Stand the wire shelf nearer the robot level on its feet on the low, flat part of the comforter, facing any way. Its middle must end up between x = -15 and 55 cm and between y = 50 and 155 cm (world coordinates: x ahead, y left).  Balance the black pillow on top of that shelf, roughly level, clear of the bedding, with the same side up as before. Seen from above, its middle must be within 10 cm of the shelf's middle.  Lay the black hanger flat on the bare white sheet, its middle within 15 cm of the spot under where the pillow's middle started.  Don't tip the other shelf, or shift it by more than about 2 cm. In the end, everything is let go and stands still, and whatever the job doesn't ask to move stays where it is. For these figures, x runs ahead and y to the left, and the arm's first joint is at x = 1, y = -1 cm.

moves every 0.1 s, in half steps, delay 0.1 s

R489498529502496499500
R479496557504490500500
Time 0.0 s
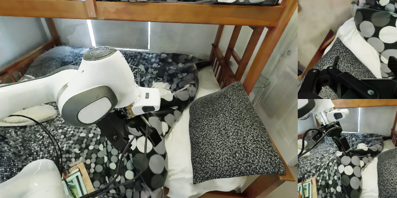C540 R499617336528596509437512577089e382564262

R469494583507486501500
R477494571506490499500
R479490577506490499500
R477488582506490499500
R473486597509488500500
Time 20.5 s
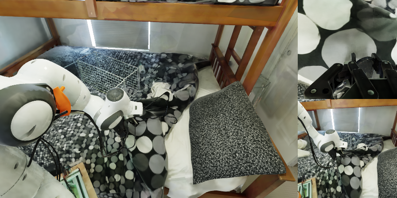C540 R475678407510592538429479568034e429548305

R498500495
R498498495
R498498496
R498498496
R497498497
R497498499
hold
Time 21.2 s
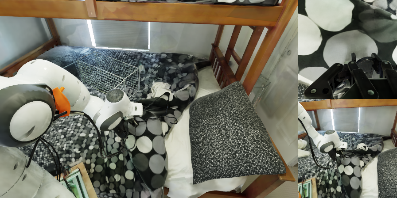C540 R475678406510592538429480568034e429547305

R498498501500502500530
R499498503500502500530
R499498503500502500530
R499498503500502500522
R499498503500502500513
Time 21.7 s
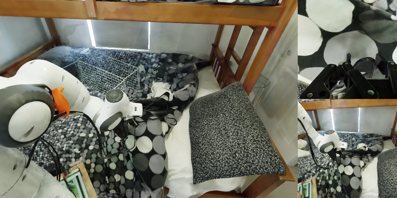C540 R475678406510592538429480568055e428547304

R499498503
hold
hold
R504498500
R504500500
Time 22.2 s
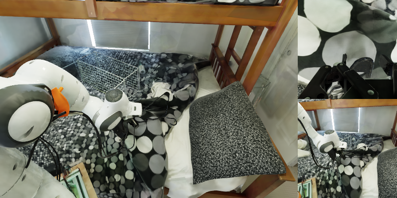C540 R474678406510592538430480568064e428547304

R504500500
hold
hold
R501472497
R499442494
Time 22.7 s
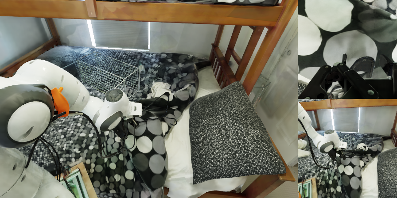C540 R475677406511592538430480568064e427547303

R497396488
R494358485
R493380488
R493418490
R492464492
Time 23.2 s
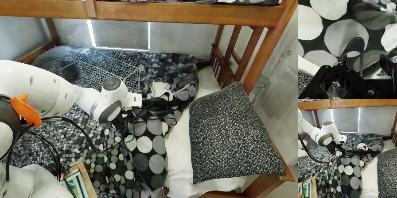C540 R475660405511591539430480568064e420546292

R494496496
R495508498
R497510497
R498506501
R499504503
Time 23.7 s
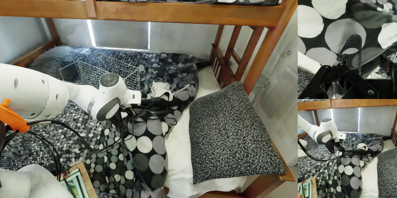C540 R474657404511592538430480568064e417546288

R500502504
R500502504
R500500504
R501498506
R501496506
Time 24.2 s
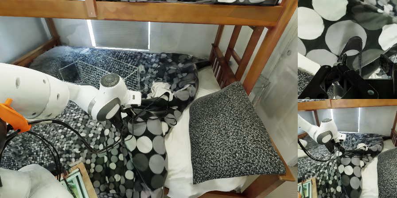C540 R474658404510592538430480569064e418546289

R501496506
R500496504
hold
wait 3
R499492507500512511492
R496482517500526520492
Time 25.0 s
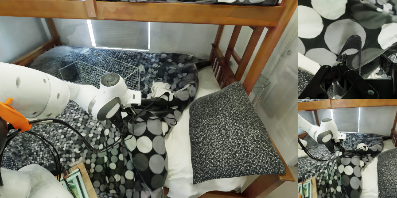C540 R474658405510592538430480569063e418546289

R498472525501538528487
R498468531500544530494
R497468534501546532491
R496470535499548533500
R494474535500548535495
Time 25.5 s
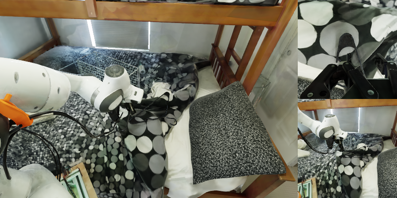C540 R473653408504593535451471582047e418546291

R494476535500548535500
R494478535498548536500
R494480537498548536500
R493480538498546536500
R492482541497546538500
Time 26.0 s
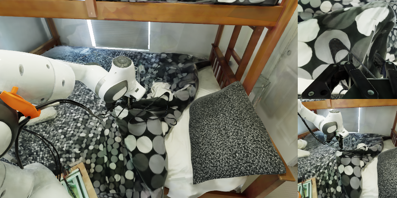C540 R472648413496594534484466593044e420546294

R492484541497546538500
R492484541497546538500
R492486543494546537500
R490488542494546537500
R489490544494546537500
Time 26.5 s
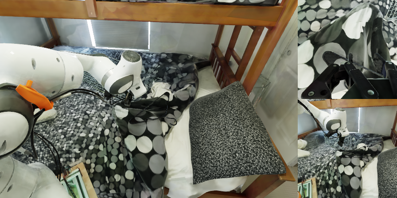C540 R471645419485593534517469593044e424547299

R489490544493546540500
R489492544493544540500
R489492544492544541500
R490494546492544541500
R490496546492544541500
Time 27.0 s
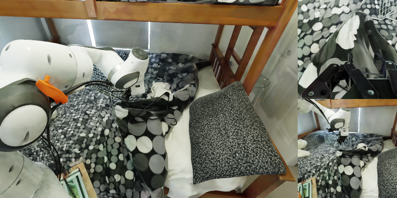C540 R469644426474590534548481586044e429548304

R488496547492544541500
R488498547490544542500
R488500547488542542500
R488500547488542542500
R489502549488542542500
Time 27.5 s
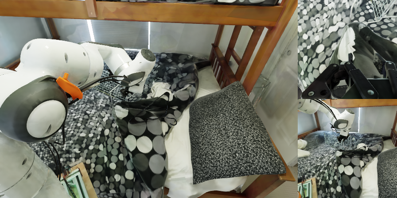C540 R467643432463586536571501571044e434549310

R489504549488542542500
R489504549486540543500
R489506549486540543500
R487508551484538544500
R487510551484538544500
